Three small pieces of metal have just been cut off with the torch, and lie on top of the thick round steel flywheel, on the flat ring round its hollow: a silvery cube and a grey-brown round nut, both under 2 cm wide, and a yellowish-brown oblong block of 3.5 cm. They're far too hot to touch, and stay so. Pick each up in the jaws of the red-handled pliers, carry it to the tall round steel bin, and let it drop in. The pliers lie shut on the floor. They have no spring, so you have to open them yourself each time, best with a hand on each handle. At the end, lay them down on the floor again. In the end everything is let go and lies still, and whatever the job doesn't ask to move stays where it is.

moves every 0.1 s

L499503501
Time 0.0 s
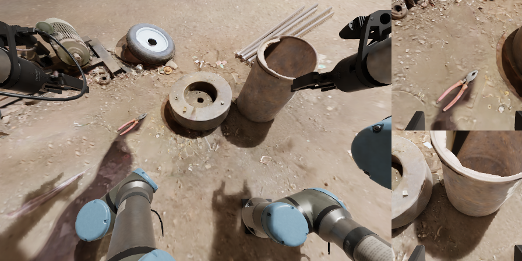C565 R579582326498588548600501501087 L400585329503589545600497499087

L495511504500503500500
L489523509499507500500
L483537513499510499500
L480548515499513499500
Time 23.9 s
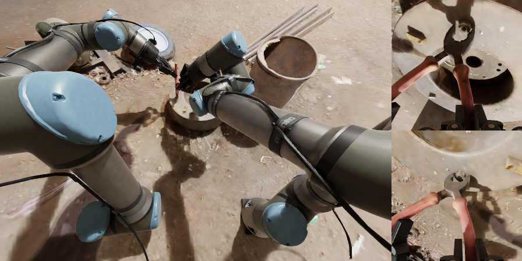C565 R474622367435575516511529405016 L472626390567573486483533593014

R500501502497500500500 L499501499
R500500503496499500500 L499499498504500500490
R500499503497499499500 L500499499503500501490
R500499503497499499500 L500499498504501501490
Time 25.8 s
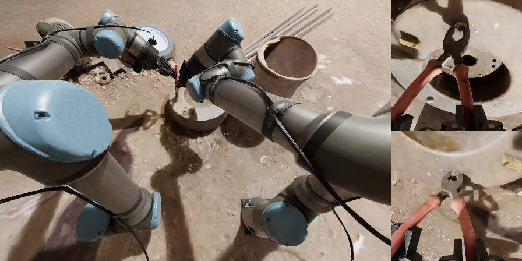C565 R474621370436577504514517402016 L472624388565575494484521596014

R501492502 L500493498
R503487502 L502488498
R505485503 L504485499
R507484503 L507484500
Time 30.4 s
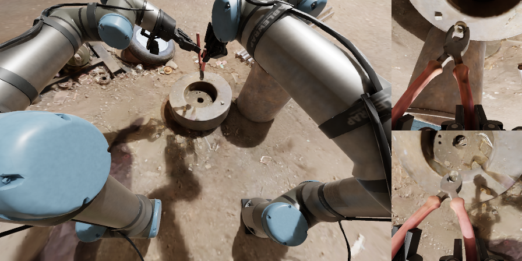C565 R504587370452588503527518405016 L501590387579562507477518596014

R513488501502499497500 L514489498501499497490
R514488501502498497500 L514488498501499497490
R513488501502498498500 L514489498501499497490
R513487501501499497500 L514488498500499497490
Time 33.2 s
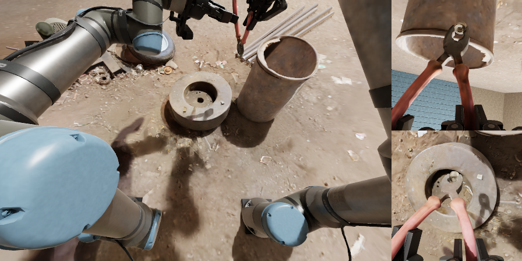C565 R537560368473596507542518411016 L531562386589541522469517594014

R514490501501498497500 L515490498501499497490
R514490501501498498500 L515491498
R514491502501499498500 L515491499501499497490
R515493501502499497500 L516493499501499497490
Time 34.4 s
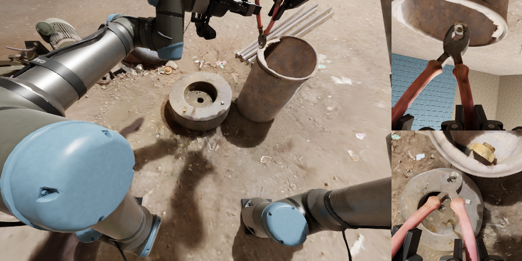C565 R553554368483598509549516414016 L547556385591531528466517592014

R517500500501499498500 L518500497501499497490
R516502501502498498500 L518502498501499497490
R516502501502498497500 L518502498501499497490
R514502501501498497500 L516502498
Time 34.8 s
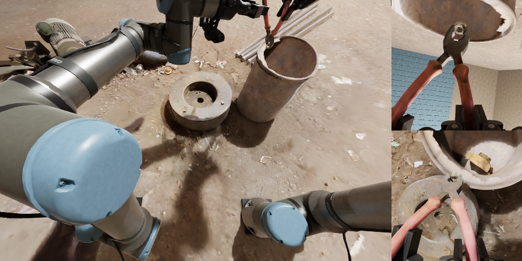C565 R559554368486598510551516416016 L553557385591527530465517592014

R512503501 L514502498501500498490
R511503500501499498500 L513502498501500498490
R510503501 L512503498
R509502501 L511502498501499498490
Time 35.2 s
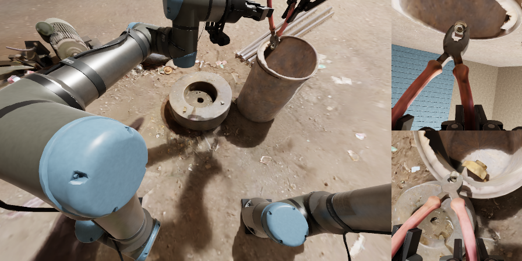C565 R563555368488599510553515416016 L557558385592525531464517592014

R509502501501499499500 L510501498
R508502501 L510502498
R507502501 L509502498500500499490
R506501501501500499500 L508501499
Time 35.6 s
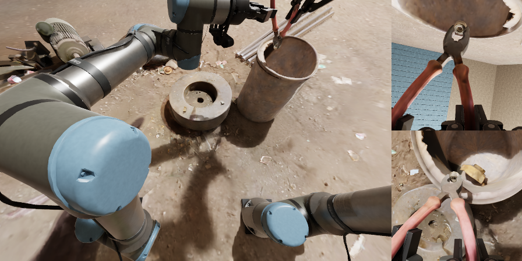C565 R566556368489599511553515417016 L560558385592524532464517592014

R505501501 L507501499
R504501501 L506501499501500499490
R504501501 L506500498
R504501501500499499500 L506500498
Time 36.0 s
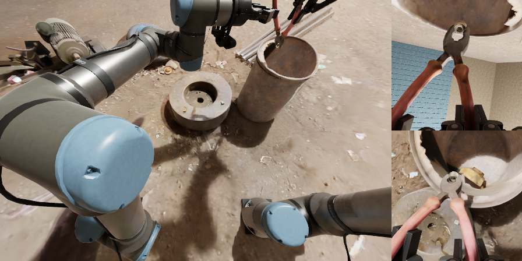C565 R568556368490599511553515417016 L561559385592523533463517591014

R503501500 L506501498
R503501501 L506500498
R502501501 L505501499500500499490
R502501501 L505501499
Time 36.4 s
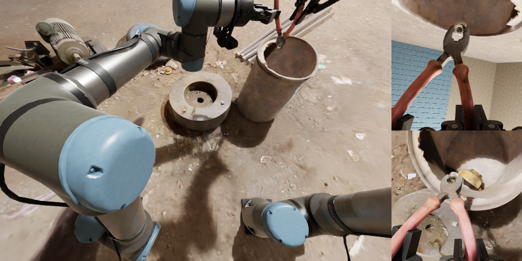C565 R569556368491599511554514417016 L563559385592522533463517591014

R502501501501499500500 L504501499
R502501501 L504501498
R502501501 L504500498501500499490
R503500501 L505500498
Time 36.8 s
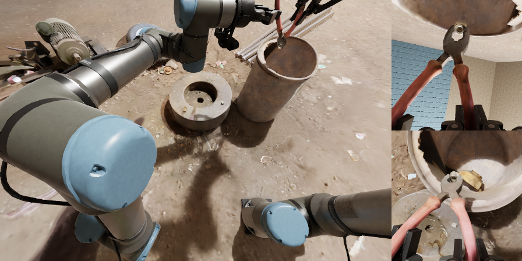C565 R570557368491599511555515418016 L563559385592522533463517591014

R503501501 L505500499
R502501501501500499500 L505501498
R502501501 L505501499
R502500501 L505500498
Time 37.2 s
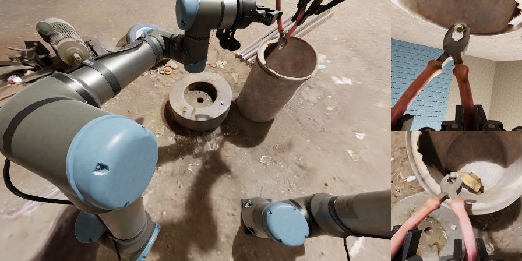C565 R571557368492599512555514418016 L564560385592521533463517591014

R502500501 L504500499
L503500498
L502500498
L502500498
L502500499
L502500499
L502500499
L502500498
L502500498
L502500498
L501500498
L501500498
L502500498
L502500499
R501501498503497501500 L501501501497502497490
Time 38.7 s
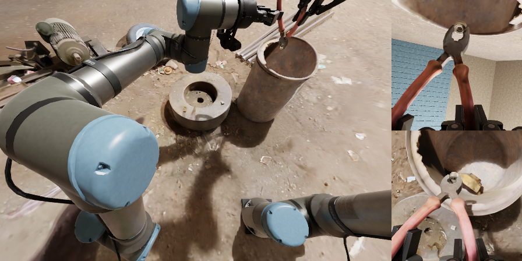C565 R572557368492599512555515418016 L565560385592521533463517591014

R503502496506495503500 L500502504494504496490
R505503494508494505500 L499502506492506495490
R507503493508495505500 L497502509492505496490
R500501494505496503500 L493502504495502497490
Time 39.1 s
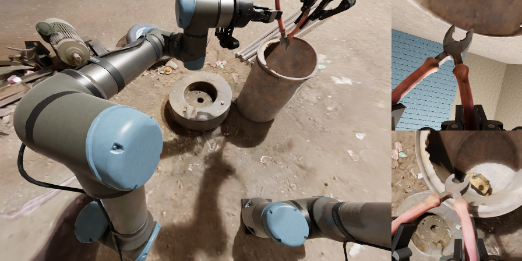C565 R573558366486597520559525423016 L565560386595519526470527591014

R493498494501496502500 L488500500497498499490
R487496496498497501500 L484498496499496501490
R490496497 L487496497499497501490
R490498497499498501500 L488497497499498501490
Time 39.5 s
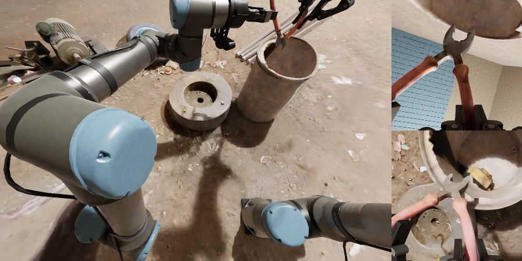C565 R570557364484597519561525425016 L560560385594520528467529590014

R489497497499497501500 L487497496499498501490
R486496496498497501500 L484497495499497502490
R486495496498497501500 L483496495499496502490
R487497496498497501500 L484497495499496501490
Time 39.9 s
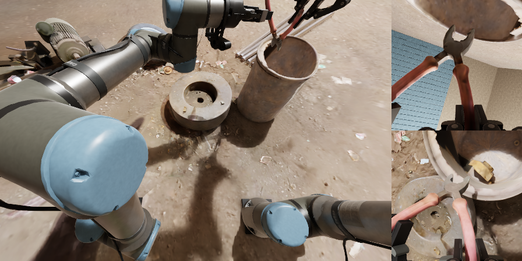C565 R566556362482597516563524427016 L555559383593522531464530588014

R487497496498496501500 L483497495499496501490
R486497496498497501500 L484497495499496501490
R486497497498497501500 L483497495498496502490
R486499497498497501500 L484498495498496502490
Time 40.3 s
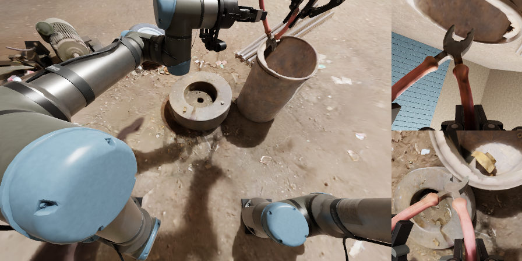C565 R561555361480597513566523429016 L550558380591524535459531586014

R486499497498496501500 L483499495498496501490
R486500496498496502500 L484500496499496501490
R486500496498497502500 L483500496499496501490
R486502497498497501500 L483501496499497502490
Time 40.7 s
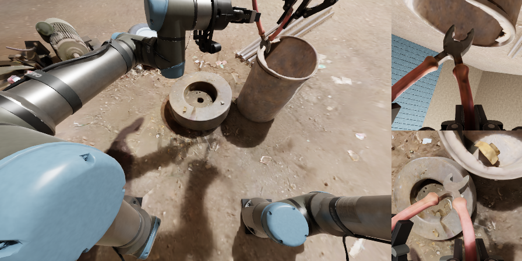C565 R556554359478597510568523431016 L544558378589526538455532583014

R486503497498497501500 L483503495499497502490
R486503497498496501500 L484504496498496502490
R487503497498496502500 L484504496498496501490
R487506498498496501500 L484504496498496501490
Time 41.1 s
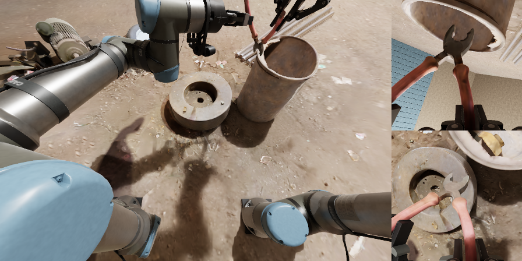C565 R551555358476597506571522433016 L539559377586529541451533581014

R487506498498496501500 L484506496499496501490
R487508498498496501500 L485506496499496502490
R487508498498496502500 L484507497498496502490
R488509498498497502500 L485507497498496502490
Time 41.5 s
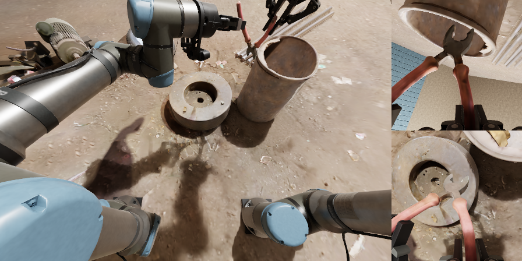C565 R547558357474596503574522436016 L534562375584532544447533578014

R488509498498497501500 L485509497498496501490
R488510498498497501500 L486509497499496501490
R488510499498496501500 L485509497499497501490
R489511499498496501500 L486509497499497501490
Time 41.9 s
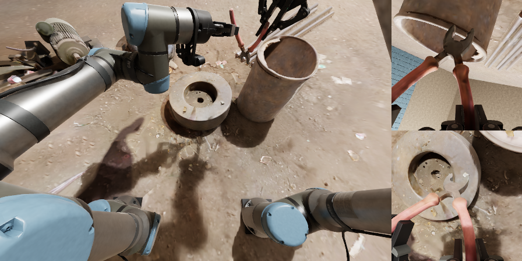C565 R543561356472596500576522438016 L529565373582534547443534575014

R489511499498496501500 L486510497498497501490
R489512498498497501500 L487511498498496501490
R488512499498497502500 L486510498498496502490
R489512499498497502500 L486510498499496502490
